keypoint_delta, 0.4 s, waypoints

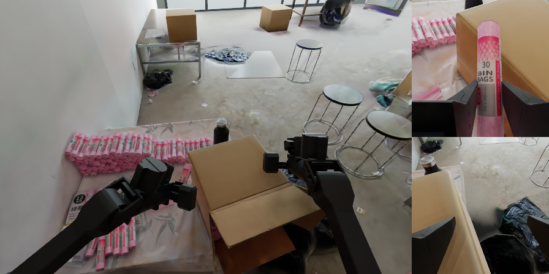R 265 523 418, 2 60 80, 100 1 -3, 86. L -90 535 318, 43 66 62, 90 -22 -38, 21. Camera 819, -1 71 71, 100 1 0

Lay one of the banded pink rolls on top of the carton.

R500500500 L548474520497522470516511477
